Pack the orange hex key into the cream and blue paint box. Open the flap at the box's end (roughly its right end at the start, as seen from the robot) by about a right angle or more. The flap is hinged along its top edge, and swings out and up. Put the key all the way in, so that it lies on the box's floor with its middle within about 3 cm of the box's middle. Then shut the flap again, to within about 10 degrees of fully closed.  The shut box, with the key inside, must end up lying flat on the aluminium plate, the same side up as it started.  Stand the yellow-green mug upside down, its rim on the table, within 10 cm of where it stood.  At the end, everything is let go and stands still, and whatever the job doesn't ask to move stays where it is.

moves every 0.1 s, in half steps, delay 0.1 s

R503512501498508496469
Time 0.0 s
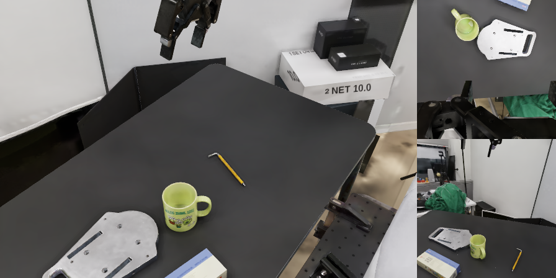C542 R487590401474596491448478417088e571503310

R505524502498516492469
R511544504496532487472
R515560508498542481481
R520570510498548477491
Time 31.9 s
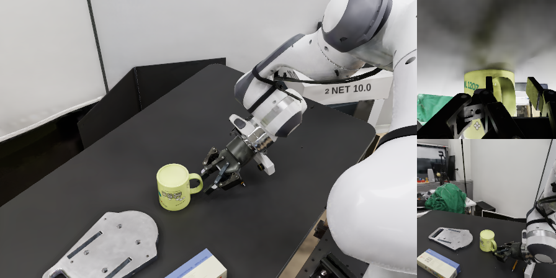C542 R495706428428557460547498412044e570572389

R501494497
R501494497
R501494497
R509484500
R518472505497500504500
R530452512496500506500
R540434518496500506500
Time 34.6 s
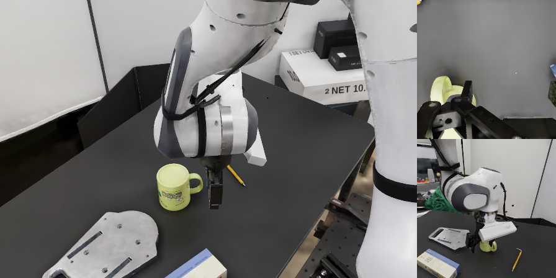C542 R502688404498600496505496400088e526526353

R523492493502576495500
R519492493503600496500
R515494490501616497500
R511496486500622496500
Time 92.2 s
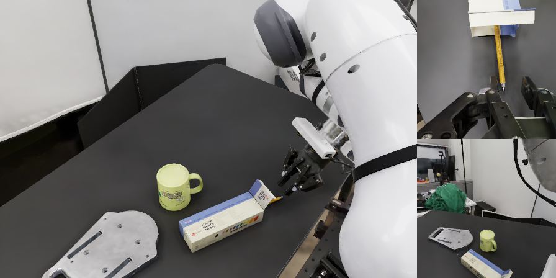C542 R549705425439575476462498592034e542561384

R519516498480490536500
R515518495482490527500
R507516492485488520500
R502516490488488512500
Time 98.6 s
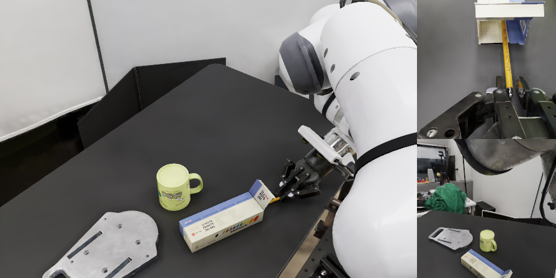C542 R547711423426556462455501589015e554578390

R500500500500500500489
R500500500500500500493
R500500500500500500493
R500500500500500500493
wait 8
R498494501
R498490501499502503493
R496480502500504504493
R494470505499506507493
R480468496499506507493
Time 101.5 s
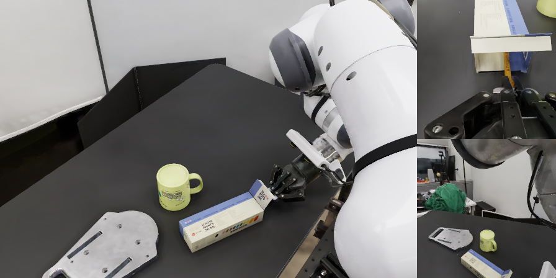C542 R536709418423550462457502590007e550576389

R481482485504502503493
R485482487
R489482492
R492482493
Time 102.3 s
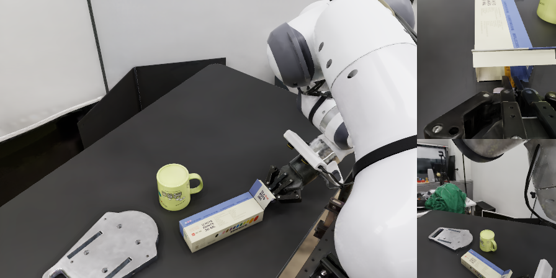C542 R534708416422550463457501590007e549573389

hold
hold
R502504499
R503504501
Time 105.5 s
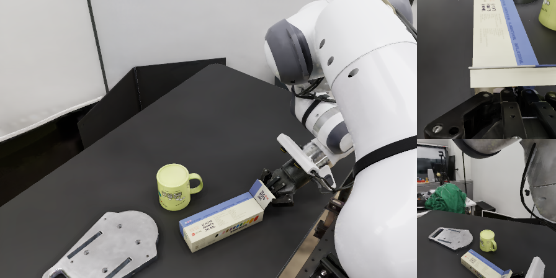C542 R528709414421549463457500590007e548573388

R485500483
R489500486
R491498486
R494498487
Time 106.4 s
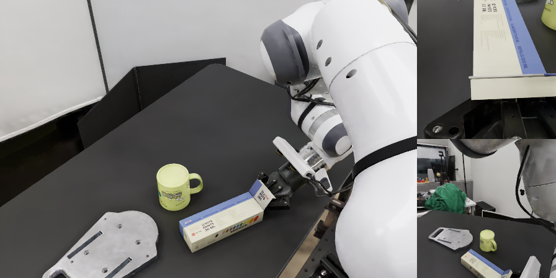C542 R526710412421549463458501591007e546572388

R502492495
R504492498
R505494502
R504496505
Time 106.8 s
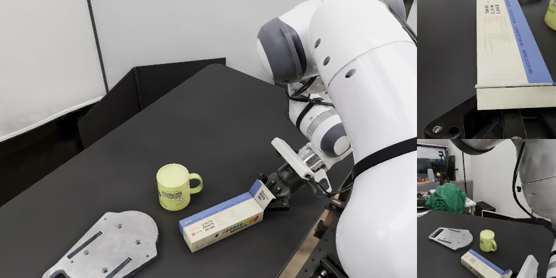C542 R525710411422550463457501590007e545571387

R502498504
hold
hold
hold
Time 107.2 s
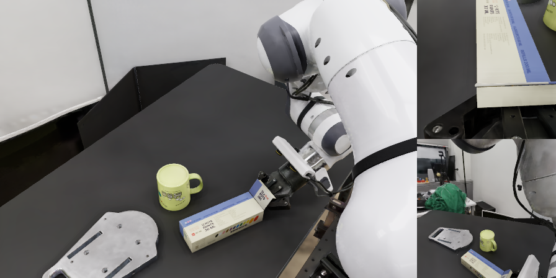C542 R526709411422551463458500591007e545570387

R498502501501500502514
R498502501501500502507
R500502500501500502506
hold
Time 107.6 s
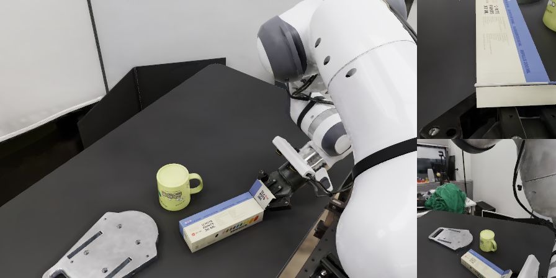C542 R526709411422550463458500591014e545570387

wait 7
R504500503
R507498505498498501500
R516496510498496501500
R522494514498492501500
R528492517498490501500
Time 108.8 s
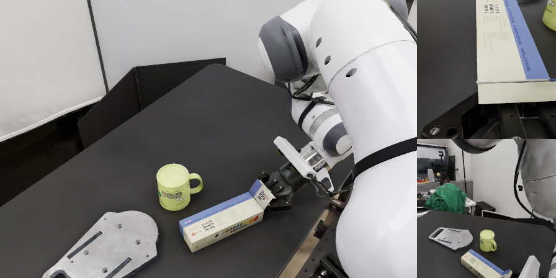C542 R526709412421550464458499591013e545571388

R535492517497486499500
R555488522499488494500
R572486530501490488500
R584472535506492480500
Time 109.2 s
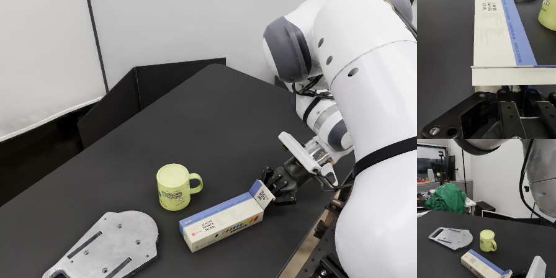C542 R531708415422551464456498590013e547571388

R590460539509492469500
R576440534514492460500
R560424529519492451500
R528410508520494446500
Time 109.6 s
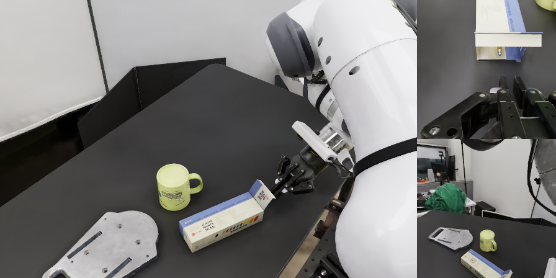C542 R544704422429563467455497589013e546566386

R505400491521496443500
R468404466520498444540
R444408447519500447540
R426428434516502455540e421366372
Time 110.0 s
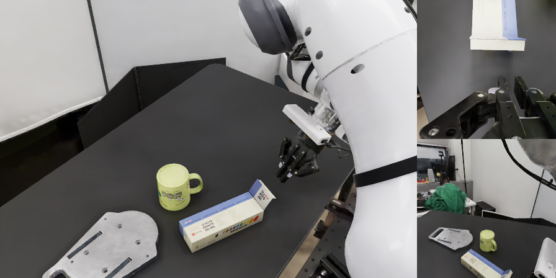C542 R545694425448582475453497588021e534550377

R419444428514502460540e438388377
R420456430515504466540
R449466449511504477540
R448474456512506479537
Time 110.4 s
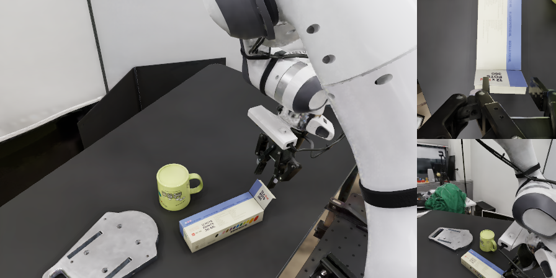C542 R533688416466592481451500587055e522536361

R443478461514506478528
R429482459515506475519
R440484467513506481511
R434500465512506479500
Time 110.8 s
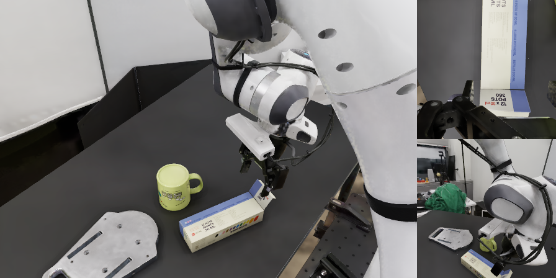C542 R526687411475596485451501587086e518532353

R440512467514506478500
R441522471516506477500
R453520476515504480500
R463524482513504481500
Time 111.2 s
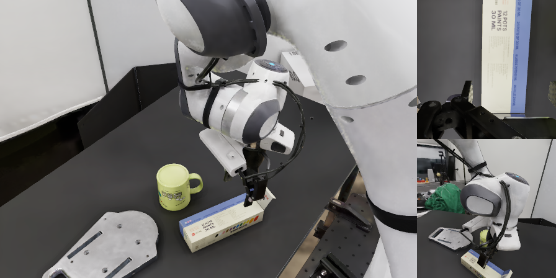C542 R515689405486599491451501587088e511531344

R473524491512504483500
R478524495510504484500
R480522501509504487500
R478518504510504489500
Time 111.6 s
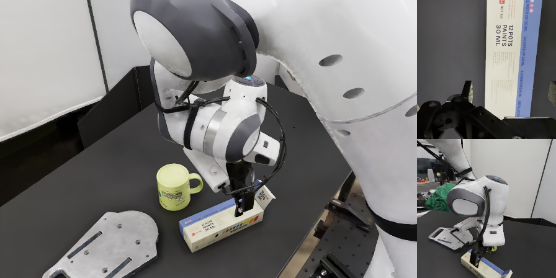C542 R511693401493600494452501587088e506534340

R478514509509504491500
R477512511509504491500
R477512511510504493500
R477512511509502491500
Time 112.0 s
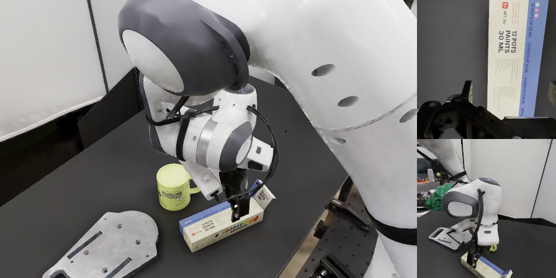C542 R509695399497600496452502588088e503536338

R478512510510502493500
R481508511508502494500
R485506514507502497500
R487502515507502497500
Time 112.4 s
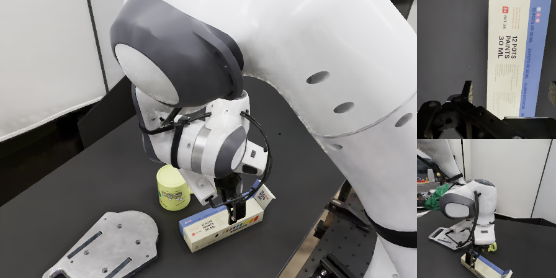C542 R508696399499600497452502588088e501537337

R488500517505504497500
R487498515505504497500
R487498515505502497500
R491500513
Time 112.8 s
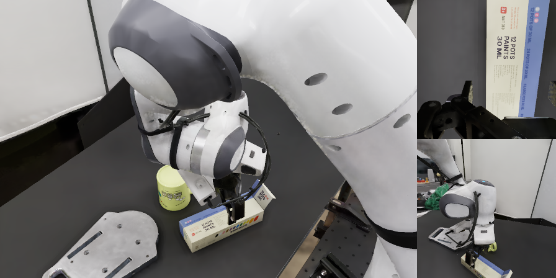C542 R508697399499600498453502588088e501538337

R495500507
R500502504
R503500501
hold
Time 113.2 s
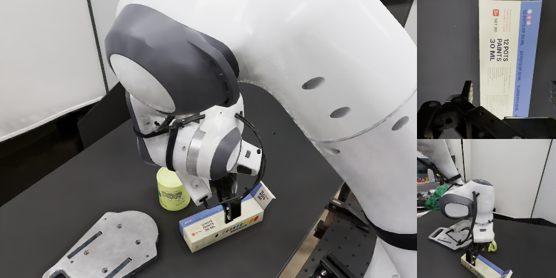C542 R506697400500600500453500588088e500539336

hold
hold
hold
hold
hold
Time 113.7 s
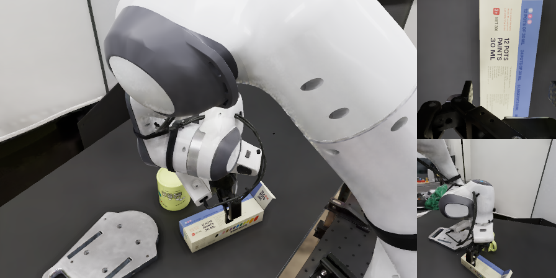C542 R506697401501600500453500588088e500539336

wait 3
R500506500
R503512501
R506522504
R507528505
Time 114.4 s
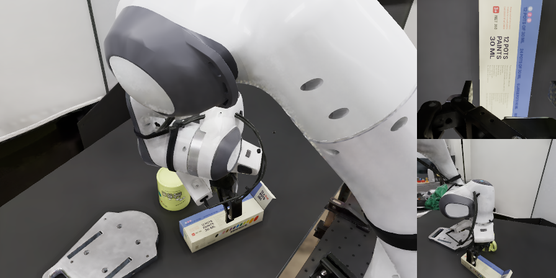C542 R507697401501600500453500588088e500539336

R506532508
R502532508
R499532507
R497532508
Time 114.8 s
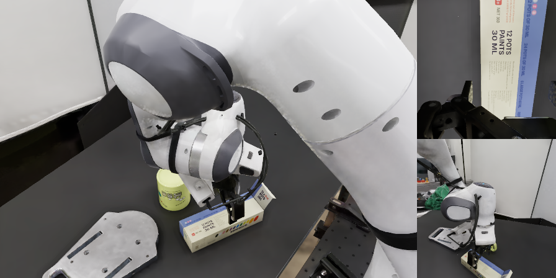C542 R509699401502600500453501588088e499541337

R497530508
R497528508501498506500
R497526508501498506500
R496520506501498506500
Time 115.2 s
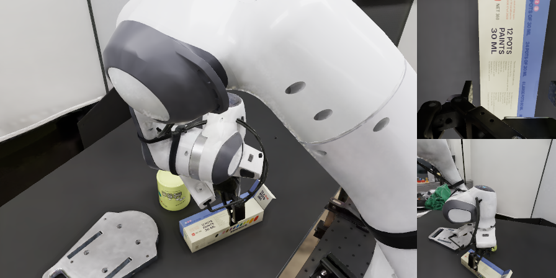C542 R509702402502600499454502589088e498543339

R494516505
R493514503
R492512502
R492512502
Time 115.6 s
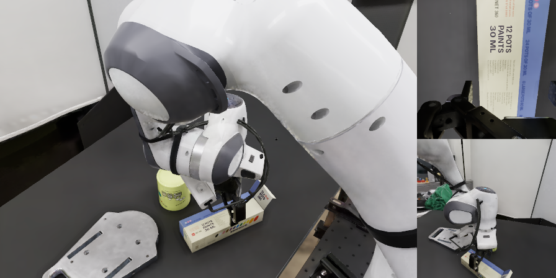C542 R509702402502600499454501589088e498544340

R495510503
R498508505
R500504504
hold
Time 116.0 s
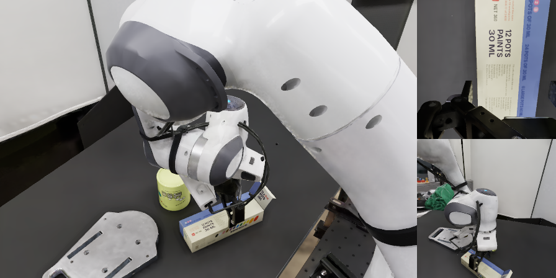C542 R509704402500600499454500589088e498545341

hold
hold
hold
hold
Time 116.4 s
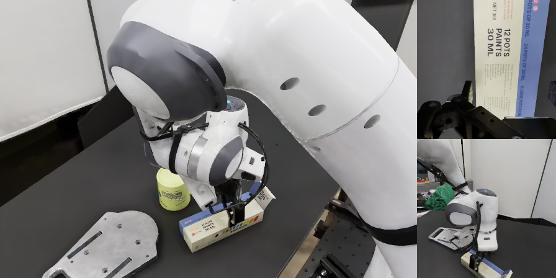C542 R509704403500600500453500588088e498545341

R501502497
R501504497
R501510497
R501516497
R502516499
R503518501
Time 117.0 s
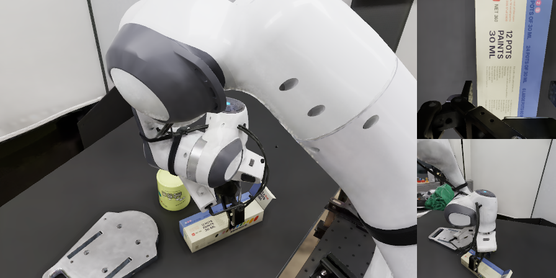C542 R508705402500600500453500588088e498546341

R504518500
R503516501
R503512501
R502508504
